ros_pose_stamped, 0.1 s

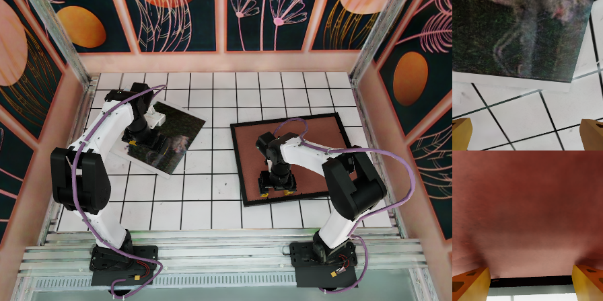R 199 -177 22, -18 -2 -98, 7 -100 0, 60. L 327 243 124, 5 -1 -100, -37 -93 -1, 78. Camera -165 1 948, 50 -1 -87, -2 -100 0
right_pose: {position: {x: 0.1988, y: -0.1771, z: 0.0222}, orientation: {x: 0.995, y: 0.035, z: -0.092, w: 0.005}}
right_gripper: {position: 0.0603}
left_pose: {position: {x: 0.3273, y: 0.2432, z: 0.1245}, orientation: {x: 0.981, y: -0.190, z: 0.024, w: 0.001}}
left_gripper: {position: 0.0783}

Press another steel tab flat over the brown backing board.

right_pose: {position: {x: 0.1961, y: -0.1910, z: 0.0101}, orientation: {x: 0.994, y: 0.002, z: -0.099, w: 0.043}}
left_gripper: {position: 0.0795}
